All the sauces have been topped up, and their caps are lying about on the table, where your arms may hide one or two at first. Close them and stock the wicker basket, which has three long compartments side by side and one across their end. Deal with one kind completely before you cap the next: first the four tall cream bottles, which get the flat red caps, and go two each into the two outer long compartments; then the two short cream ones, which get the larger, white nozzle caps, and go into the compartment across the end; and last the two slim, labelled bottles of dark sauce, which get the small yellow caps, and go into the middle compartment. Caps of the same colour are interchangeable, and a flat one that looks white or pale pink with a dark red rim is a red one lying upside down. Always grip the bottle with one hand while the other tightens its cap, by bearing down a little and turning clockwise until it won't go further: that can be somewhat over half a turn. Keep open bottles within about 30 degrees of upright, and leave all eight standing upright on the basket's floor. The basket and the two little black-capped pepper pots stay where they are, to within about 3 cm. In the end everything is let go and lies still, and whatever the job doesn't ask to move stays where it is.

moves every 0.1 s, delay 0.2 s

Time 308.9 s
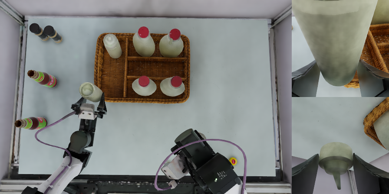C584 R545696235494599511436488576055 L455716280515506599599502485058

L542478479509523497490
L544478477509524497490
L537479480508521497490
L541480477508523497490
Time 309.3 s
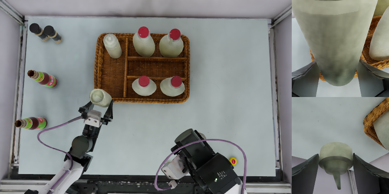C584 R545696235494599511436488576055 L465717274533505594594502466058

L542479475508524497490
L536480478508521497490
L539483475507523497490
L541484473507524497490
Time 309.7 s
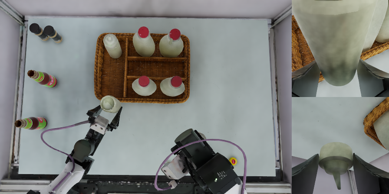C584 R545696235494599511436488576055 L476717267553504585585502447058

L535485477507521497490
L538491474506523498490
L539497473505524499490
L533500477503520499490
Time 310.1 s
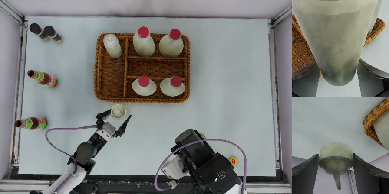C584 R545696235494599511436488576055 L484716262566501575575502434058

L537502474503523499490
L538501473503524499490
L533498478504521498490
L536498476504523499490
